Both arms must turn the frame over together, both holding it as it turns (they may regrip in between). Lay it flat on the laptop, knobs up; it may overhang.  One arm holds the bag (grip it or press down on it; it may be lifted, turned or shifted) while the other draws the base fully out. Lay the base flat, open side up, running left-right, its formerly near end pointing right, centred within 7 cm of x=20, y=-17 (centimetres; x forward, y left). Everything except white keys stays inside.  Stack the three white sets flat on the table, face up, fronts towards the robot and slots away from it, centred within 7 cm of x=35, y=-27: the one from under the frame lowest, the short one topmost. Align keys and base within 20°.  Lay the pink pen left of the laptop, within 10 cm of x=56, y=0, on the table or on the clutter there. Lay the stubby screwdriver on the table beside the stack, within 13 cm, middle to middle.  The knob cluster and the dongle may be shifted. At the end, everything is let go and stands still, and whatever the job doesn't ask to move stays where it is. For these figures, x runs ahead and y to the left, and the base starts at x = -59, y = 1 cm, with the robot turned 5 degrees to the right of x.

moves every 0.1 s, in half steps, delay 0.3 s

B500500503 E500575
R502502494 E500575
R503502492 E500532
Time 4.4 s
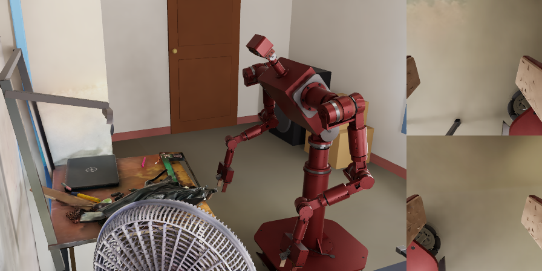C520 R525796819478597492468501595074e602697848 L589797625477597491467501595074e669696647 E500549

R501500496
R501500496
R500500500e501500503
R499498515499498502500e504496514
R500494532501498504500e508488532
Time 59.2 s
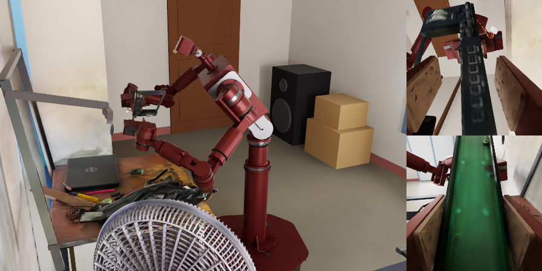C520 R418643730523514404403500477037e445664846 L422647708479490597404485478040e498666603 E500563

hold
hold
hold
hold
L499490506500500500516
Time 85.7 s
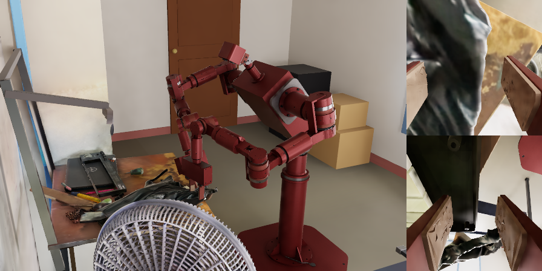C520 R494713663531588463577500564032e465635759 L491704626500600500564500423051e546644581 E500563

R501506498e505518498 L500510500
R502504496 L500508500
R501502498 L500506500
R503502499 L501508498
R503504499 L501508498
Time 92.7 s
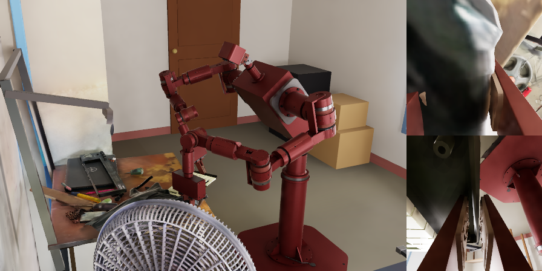C520 R498716705541588477548501588007e454635790 L484712610501600500573500431024e548645580 E500563

R494500515 L498500495
R493500517 L500500496
R490500524503498499494
R488500528503496499494 L499500497
R491500526500496500494
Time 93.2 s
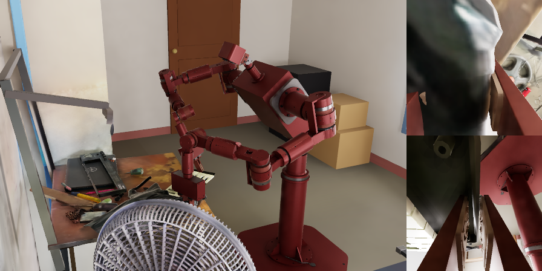C520 R495716711542588479543501590007e453634795 L483712609500600501573500432024e548645580 E500563

R491500526500496500494
R491500526502496501494 L499500497
R488500528502496501494
R489500526501496498494
R495500515
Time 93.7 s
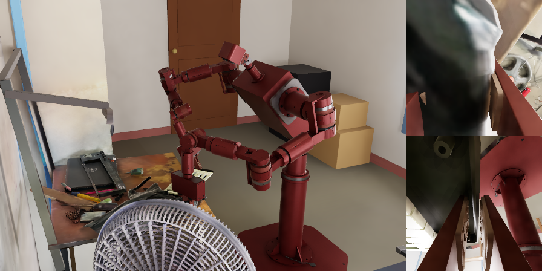C520 R493716717543588481538501592007e453633800 L483712609501600501574500432024e548645580 E500563

R495500517500498500494
R490500524
R488500528502496501494
R489500526503496499494
R489500526501496498494
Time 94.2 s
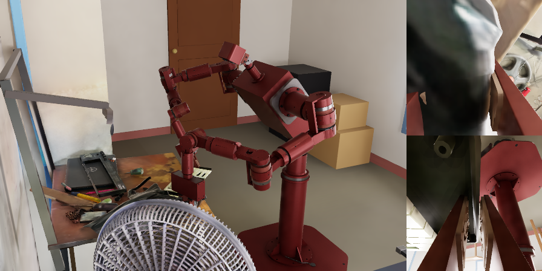C520 R491716723544588482535502594007e452632804 L483712609501600500574500432024e548645579 E500563

R488500528500496500494
R488500528500496500494
R489500526502496501494
R494500515
R491500516500498500494
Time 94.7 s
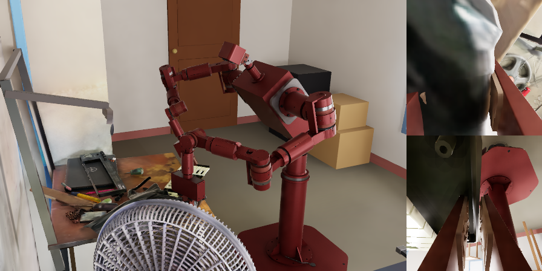C520 R488716730545588485529501596007e452631809 L483712609501600500574500432024e548645579 E500563

R486500522500496500494
R485498524501496498494
R487498525501496498494
R487500525500494500494
R485500524
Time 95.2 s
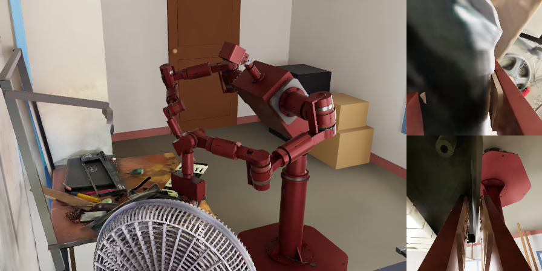C520 R485716735545588487525501597007e453630813 L483712608501600500574500432024e548645579 E500563

R485500524500496500494
R487500525500494500494
R485500524502494501494
R483500523500494500494
R481500522500494500494
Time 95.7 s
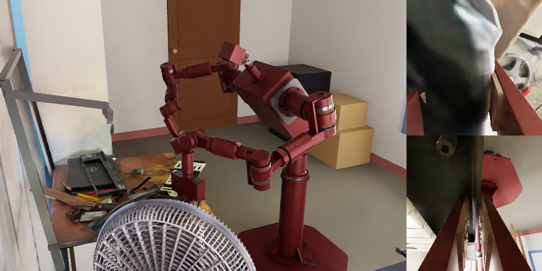C520 R482716742546588490521501598007e453629817 L483712608501600500574500432024e548645579 E500563

R483500523500494500494
R483500523500494500494
R483500523500492500494
R483498523500492500494
R483500523500494500494
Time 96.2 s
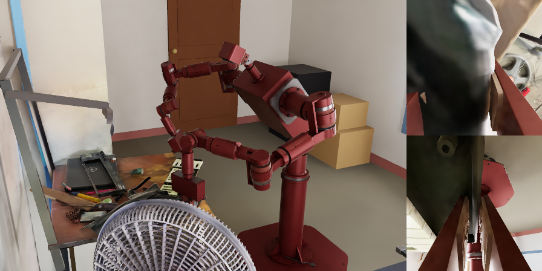C520 R477716748546588493515500599007e454629820 L483712608501600500574500432024e548645579 E500563

R489500515
R488498512500496500494
R482500516500494500494
R479500519500492500494
R480500520500492500494
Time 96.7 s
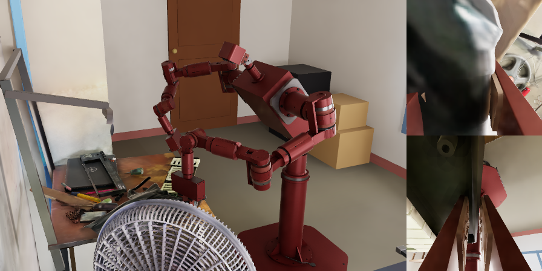C520 R473716754547588496509500600007e454628822 L483712608501600500574500432024e548645579 E500563

R480500520500494500494
R479498519500494500494
R479498519500494500494
R480500520500494500494
R479500519500492500494
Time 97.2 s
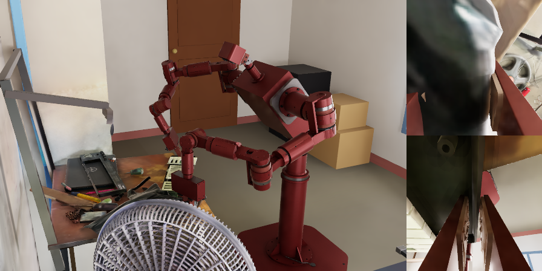C520 R468717759547588499503500600007e454627823 L483712608501600500574500432024e548645579 E500563

R478500516500492500494
R478500516500494500494
R478500516500494500494
R476500516500492500494
R476498516500492500494
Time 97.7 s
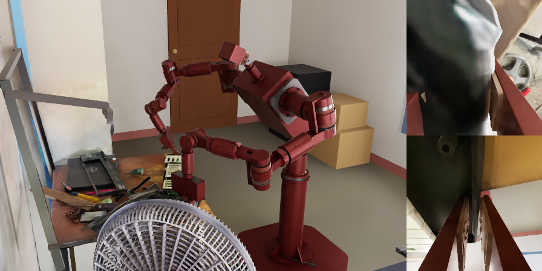C520 R462717764547588502496500600007e454627824 L483712608501600500574500432024e548645579 E500563

R478498516500494500494
R478500516500494500494
R487500510
R486500507500496500494
R478500510500494500494
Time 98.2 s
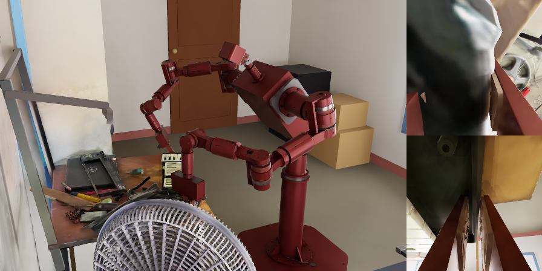C520 R456716768547588505490500600007e454627823 L483712608501600500574500432024e548645579 E500563

R475500513500492500494
R475500513500492500494
R476498511500492500494
R476498511500492500494
R476500511500492500494
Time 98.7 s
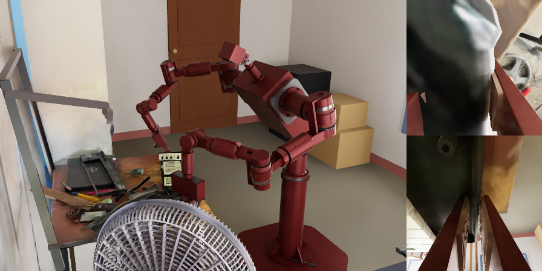C520 R451717771546588507485500599007e454627821 L483712608501600500574500432024e548645579 E500563

R476500511500494500494
R484500506
R486500507500496500494
R482502507500494500494
R481502505500494500494
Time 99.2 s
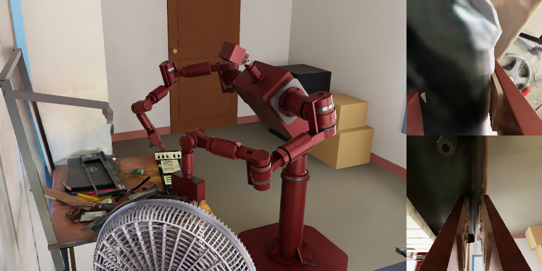C520 R444716774546588510478500598007e453628818 L483712608501600500574500432024e548645579 E500563

R485500504
R487500505500496500494
R485502504
R488502503500496500494
R489500504
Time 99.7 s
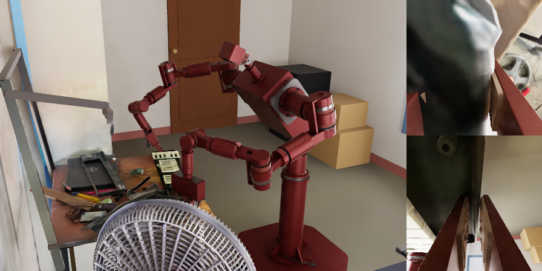C520 R440717775545588512474500597007e453628815 L483712608501600500574500432024e548645579 E500563

R489500504500496500494
R490500502
R493502501
R495502502500498500494
R492500503
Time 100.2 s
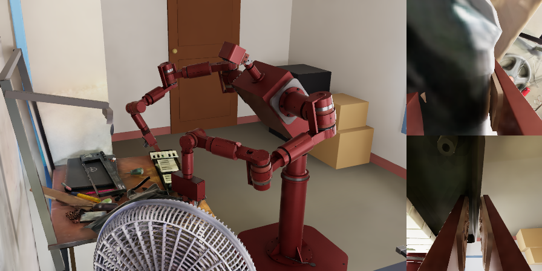C520 R436717776544589513472500596007e452628813 L483712608501600500574500432024e548645579 E500563

R492500503500496500494
R495500502
R495500502
R495500502
R497500503
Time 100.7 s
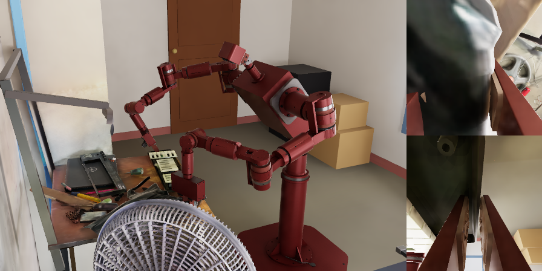C520 R435717777544589514470500595007e452629811 L483712608501600500574500432024e548645579 E500563

R496500500
R496502500500498500494
R495502502
R495500502
R495500502500498500494
